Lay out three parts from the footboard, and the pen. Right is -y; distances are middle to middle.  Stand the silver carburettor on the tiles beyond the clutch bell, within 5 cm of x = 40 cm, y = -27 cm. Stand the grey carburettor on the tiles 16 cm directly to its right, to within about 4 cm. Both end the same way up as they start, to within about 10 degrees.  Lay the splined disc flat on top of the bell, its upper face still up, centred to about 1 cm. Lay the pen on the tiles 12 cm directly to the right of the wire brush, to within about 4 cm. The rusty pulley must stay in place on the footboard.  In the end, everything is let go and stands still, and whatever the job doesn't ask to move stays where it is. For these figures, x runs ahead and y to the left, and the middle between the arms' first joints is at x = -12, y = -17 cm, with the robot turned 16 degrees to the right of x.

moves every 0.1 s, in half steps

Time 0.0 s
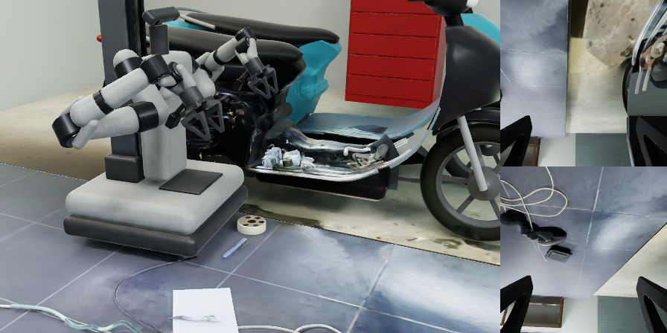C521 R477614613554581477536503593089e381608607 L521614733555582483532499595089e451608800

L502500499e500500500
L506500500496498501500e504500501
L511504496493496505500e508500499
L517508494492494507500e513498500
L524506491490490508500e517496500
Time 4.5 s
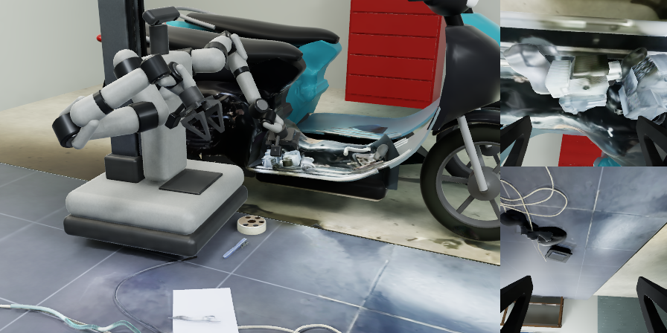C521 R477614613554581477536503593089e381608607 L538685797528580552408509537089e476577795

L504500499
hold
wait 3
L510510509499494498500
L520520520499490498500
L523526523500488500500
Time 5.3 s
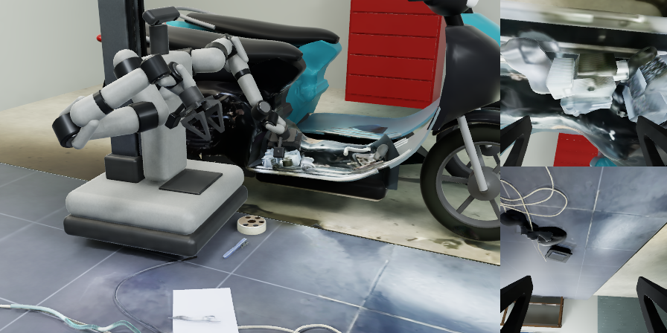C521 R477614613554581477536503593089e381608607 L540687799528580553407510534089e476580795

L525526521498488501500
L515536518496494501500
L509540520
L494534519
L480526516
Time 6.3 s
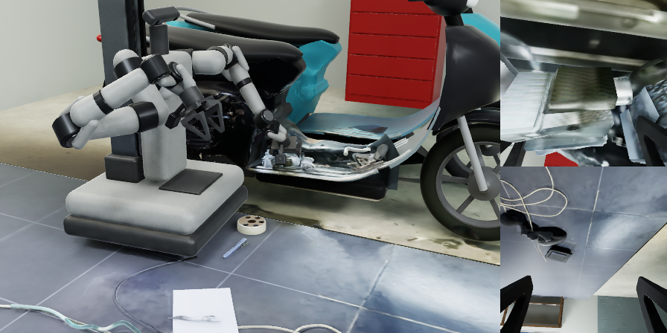C521 R477614613554581477536503593089e381608607 L541698809525580554405510529089e477589795

L505516507
L503516503
L504514505
L504512505
L504512505
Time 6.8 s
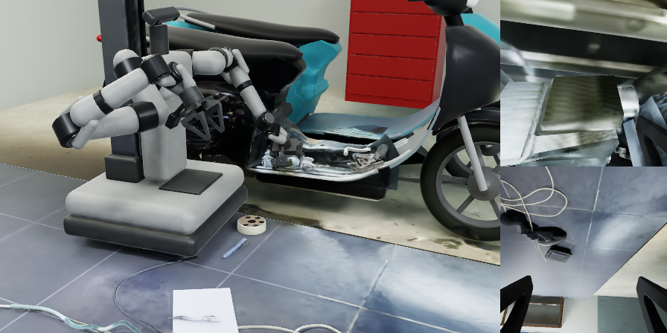C521 R477614613554581477536503593089e381608607 L542701811525580554405510529089e477592795

L503510503
L502506499
hold
L501502497500500500460
L501502497500500500460
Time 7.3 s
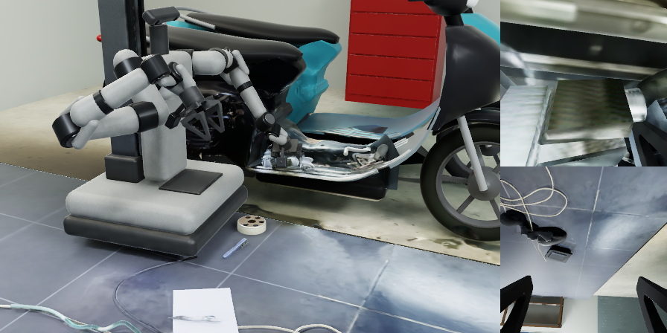C521 R477614613554581477536503593089e381608607 L542702812525580554405510530082e477593795

L499502498500500500460
L499502498498500501460
L499502498498500501460
hold
hold
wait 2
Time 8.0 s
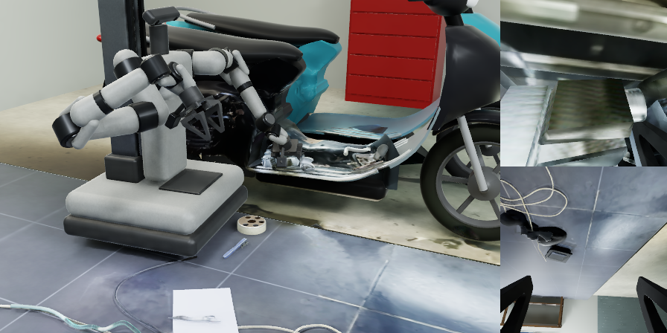C521 R477614613554581477536503593089e381608607 L542702812525580554405510529082e477593795

L500502500500500500514
L500502500501500502509
L499502498501500502508
hold
L503496503
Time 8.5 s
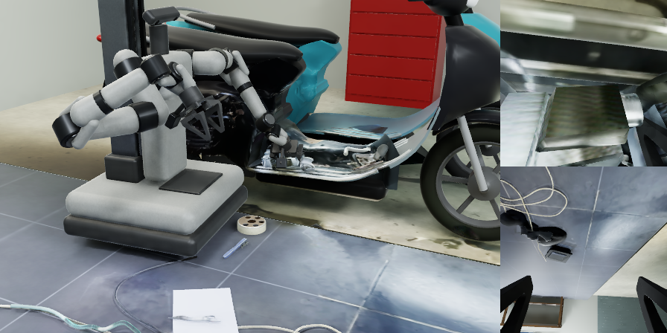C521 R477614613554581477536503593089e381608607 L542702811525581554405509530089e477594795

L503496503
L503496501
L501502502
L499508503
L498512501
L498512501
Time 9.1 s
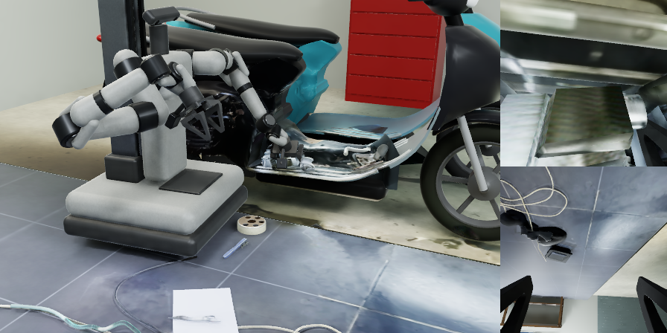C521 R477614613554581477536503593089e381608607 L542703811525580554405510530089e477594795

L496510499
L493510498
L491508499498500501460
L491510499498500501460
L491508499500500500460
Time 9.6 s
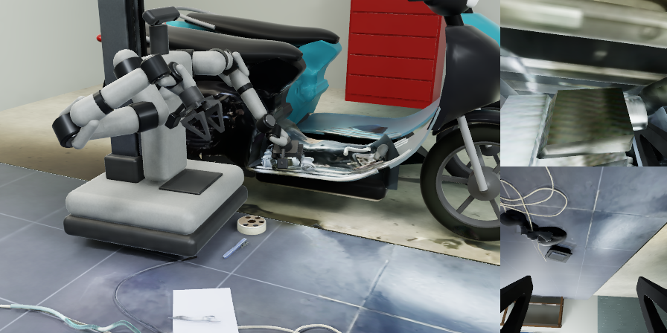C521 R477614613554581477536503593089e381608607 L543703812525580554405510529084e477595795

L491508499501500502460
L493508498499500503460
L493508498
L491508499
L491508499
L493508498
L494506500
L494506500
L493506498
L494506500
L496492495
L497476492
L513464470
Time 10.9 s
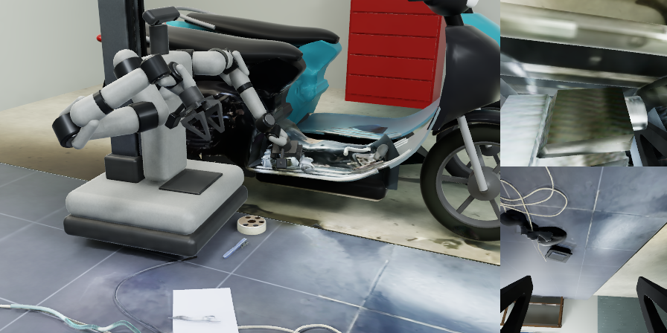C521 R477614613554581477536503593089e381608607 L542703810525581553405509530084e477594795

L532456459
L541460466
L547460460502504493490
L544460450502502493490
L540464452500502494490
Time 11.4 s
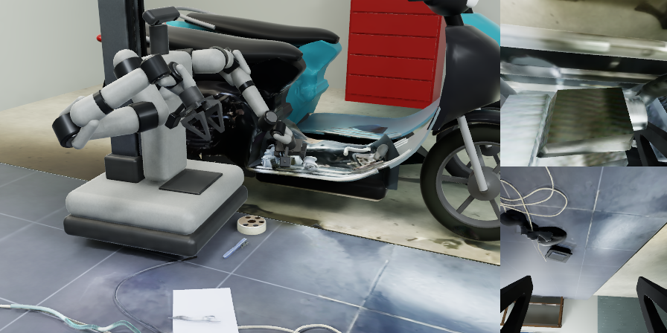C521 R477614613554581477536503593089e381608607 L545697799522581554405506530084e478594794

L533470444500508494490
L524474438501510496490
L522476426500512494490
L520480448500510494490
L518482451501508496490
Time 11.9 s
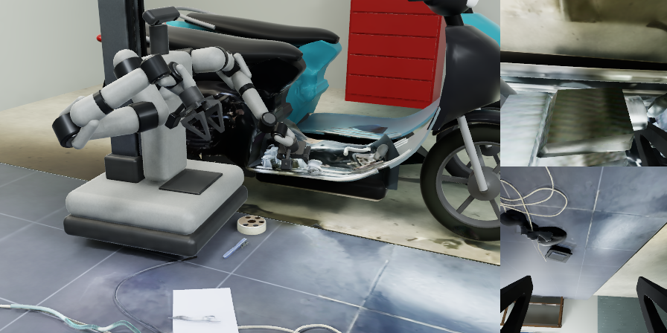C521 R477614613554581477536503593089e381608607 L548696784527582551407508537084e479596793

L516480443501510496490
L520478425500512494490
L518482443498510494490
L516484450499508496490
L516484443501510496490
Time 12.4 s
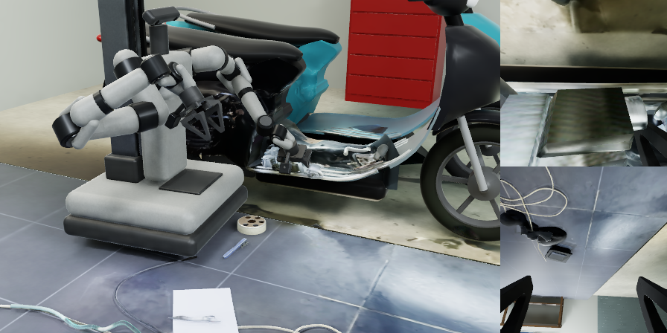C521 R477614613554581477536503593089e381608607 L548695771531581550411506545084e480601791

L517486424500510494490
L516486439498508494490
L516488443499512496490
L516486439501520496490
L517490422499524496490
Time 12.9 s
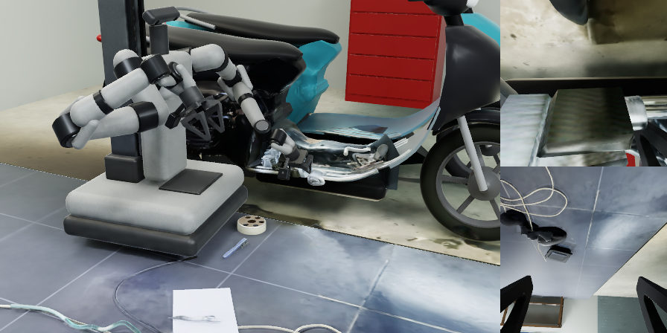C521 R477614613554581477536503593089e381608607 L549695756537581546417507555084e481607788

L514488444499516496490
L513490447499516498490
L514490440501520497490
L516492420499524496490
L515490441499516496490
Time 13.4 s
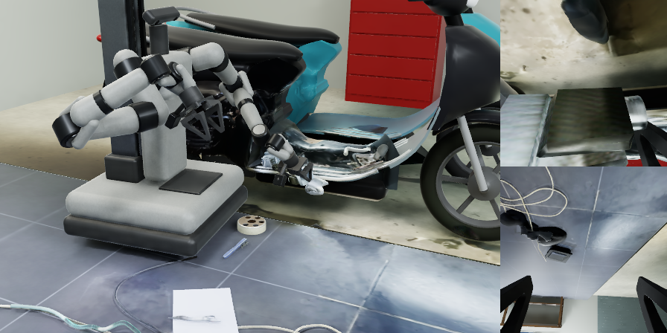C521 R477614613554581477536503593089e381608607 L548697740542582538427506568084e483612784

L513492448499514498490
L514494440501518497490
L515492422501522496490
L514488440498516494490
L512492445499516496490
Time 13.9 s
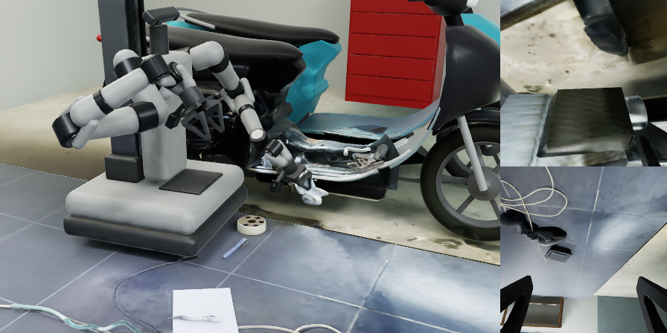C521 R477614613554581477536503593089e381608607 L548700727546582533437505577084e485617779

L514494438499520498490
L514494421499522498490
L514486438496516495490
L513490442499516496490
L513494436499520496490
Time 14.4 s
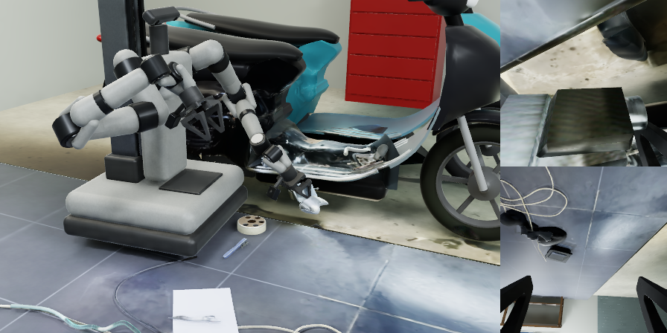C521 R477614613554581477536503593089e381608607 L548702714549583527449502586084e487621773

L513494417499524496490
L513486436496518495490
L514490440497518497490
L514498431499524496490
L513498423499526496490
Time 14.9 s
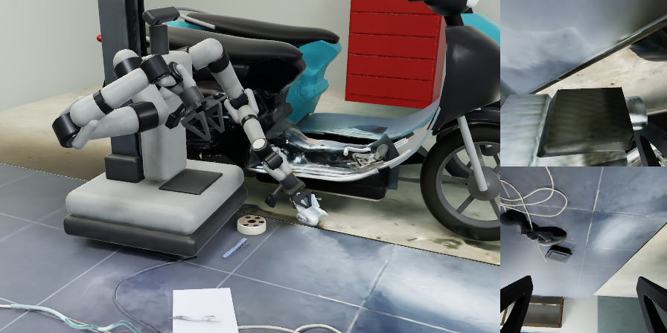C521 R477614613554581477536503593089e381608607 L548705699552584518464502593084e489625766

L510502416497522497490
L512510421496514495490
L510510433496510495490
L506516445495510498490
L507520455497510497490
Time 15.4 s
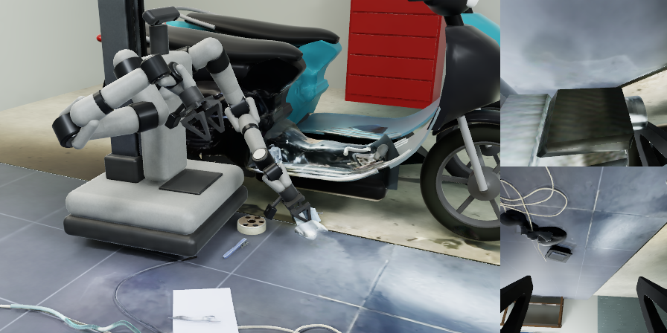C521 R477614613554581477536503593089e381608607 L548712685553584512475502597084e490630755

L507520466497508497490
L511510471497506497490
L513504478496504495490
L516502486
L516502492
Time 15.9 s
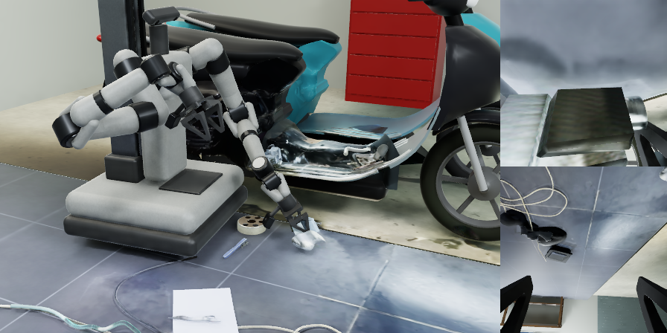C521 R477614613554581477536503593089e381608607 L547719682553584510479502598084e489633750

L516498490
L515494488
L517494489
L518496491
L516496492
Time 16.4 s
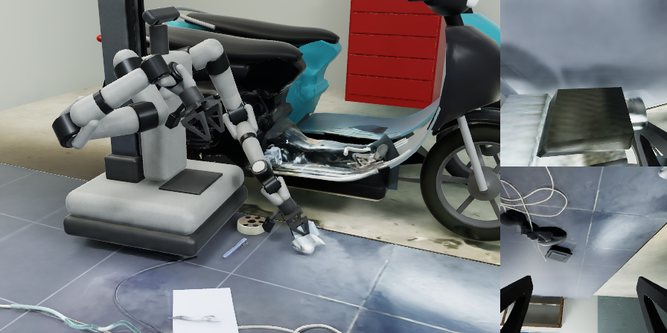C521 R477614613554581477536503593089e381608607 L547722681554584510479503598084e488634749

L514492493
L511490494
L511490494
L511490496
L511490496
L511490496
L511490496
L509490497
L508492497
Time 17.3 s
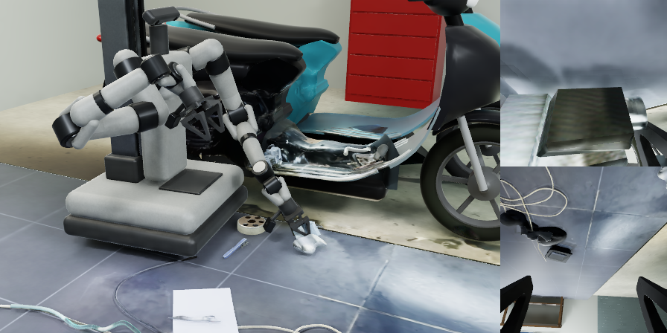C521 R477614613554581477536503593089e381608607 L548721681554583509478503598084e488635748

L506494498
L506494498
L504496499
hold
hold
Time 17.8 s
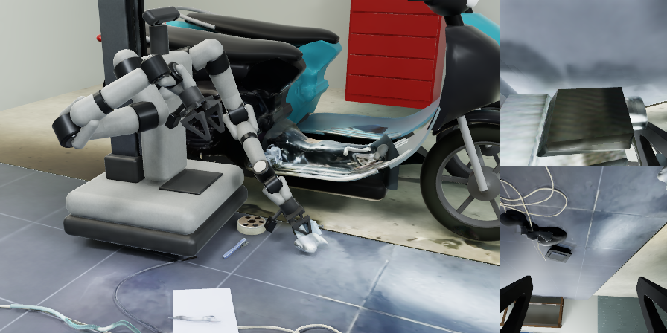C521 R477614613554581477536503593089e381608607 L549720680555583509478504598084e488634748

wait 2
L498506501
L498510501
L498512501
L496514499
L497516497
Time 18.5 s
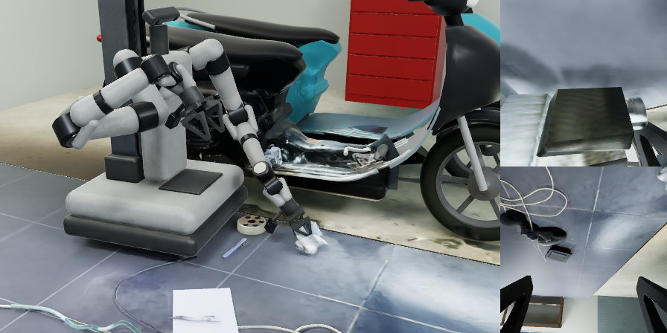C521 R477614613554581477536503593089e381608607 L549722680556583509479504598084e488635747

L497514499
L494516502
L492520503
L491520503
L487522505
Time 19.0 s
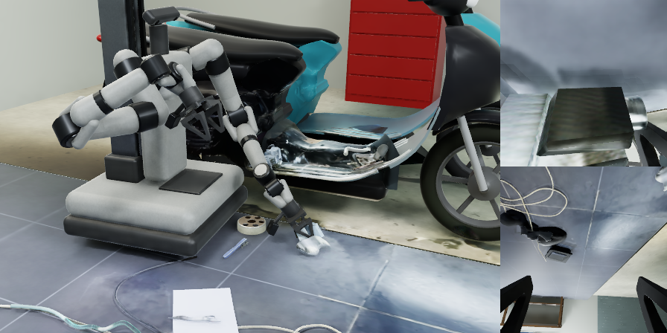C521 R477614613554581477536503593089e381608607 L551723679557582507479506598084e488635746

L488526507
L488526507
L500500500500500500490
L500500500
L496504501
L495506504
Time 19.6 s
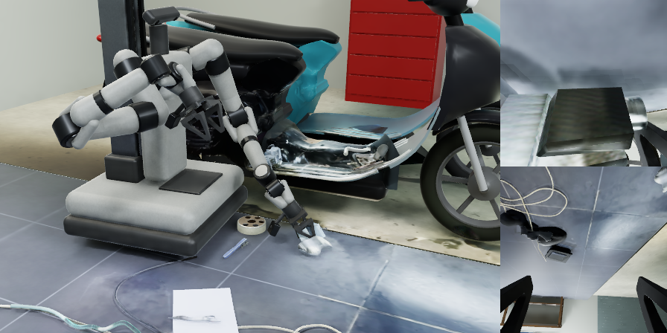C521 R477614613554581477536503593089e381608607 L552723678558581507479506598084e488636745

L495508504501500502514
L495508504501500502507
L495506504501500502507
L493508505
L493510505
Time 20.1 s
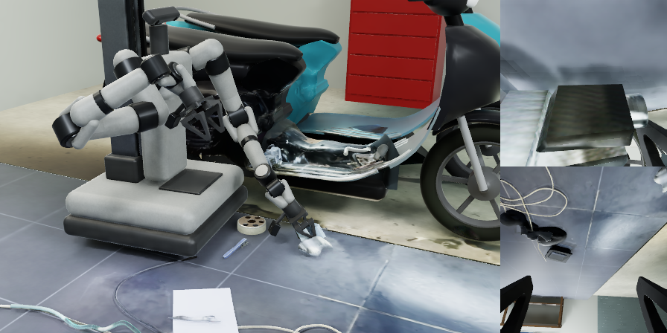C521 R477614613554581477536503593089e381608607 L552722678558581507479507598089e488636745

L493508505
L493506505
L476476498
L460446495
L451434494
L459434504
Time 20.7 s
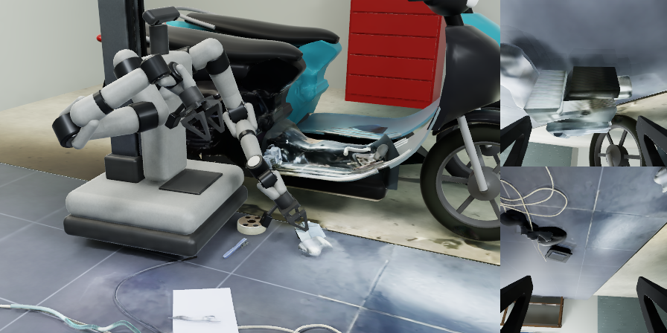C521 R477614613554581477536503593089e381608607 L545714676557582506479507598089e488633750

L477462508
L492490507
L500504511
L498504507
L498504505
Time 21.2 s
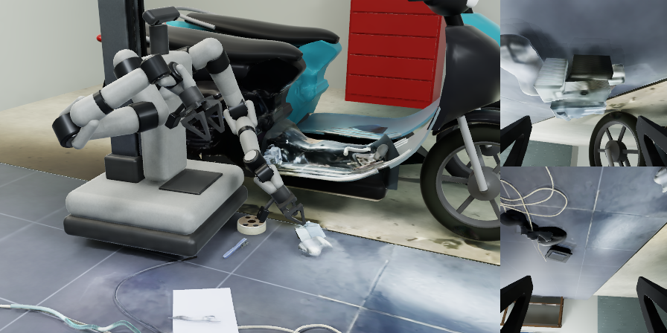C521 R477614613554581477536503593089e381608607 L542708676558581506479507597089e489632753

L498502505
hold
hold
hold
hold
L499490526499498509500
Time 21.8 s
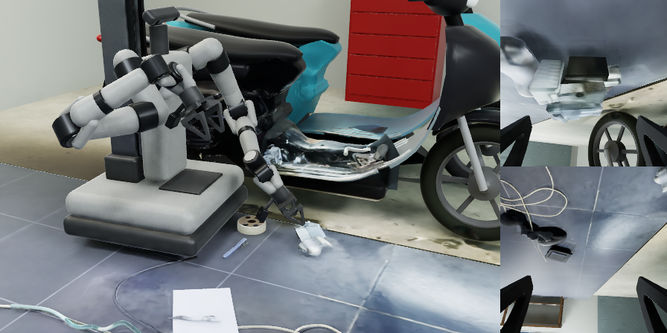C521 R477614613554581477536503593089e381608607 L541709677556583507478507597089e489631755

L496482554500494517500
L504474575500494519500
L511482554502496510500
L508480550500496511500
L499478556498496518500
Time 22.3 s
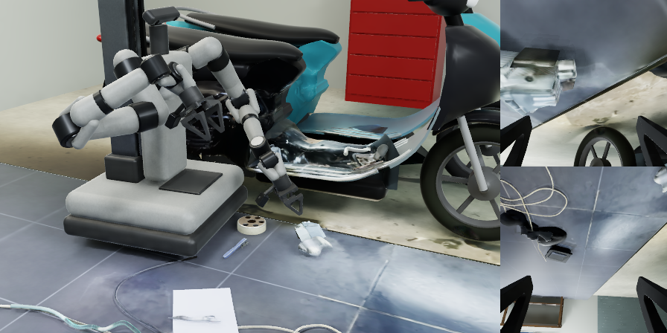C521 R477614613554581477536503593089e381608607 L539705691542590508473503596089e490623765

L501476574499494520500
L514480550499496509500
L507478544499498509500
L499474549497498516500
L502472571499494520500
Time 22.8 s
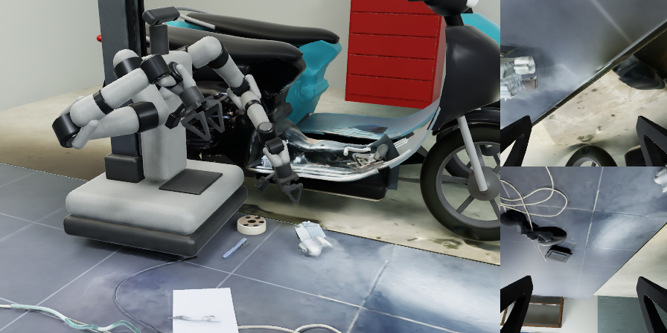C521 R477614613554581477536503593089e381608607 L538700706526596510469499595089e490612776

L514478550499496509500
L507480544497498510500
L496478548495496517500
L500474572499494520500
L511478549499496509500
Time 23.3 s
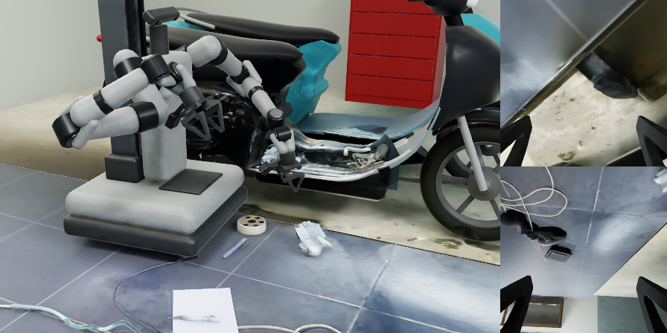C521 R477614613554581477536503593089e381608607 L537695720512599510465495593089e489601783

L506480547499496509500
L496480554498496518500
L494478572499494522500
L511480549499496509500
L503482544499496504500
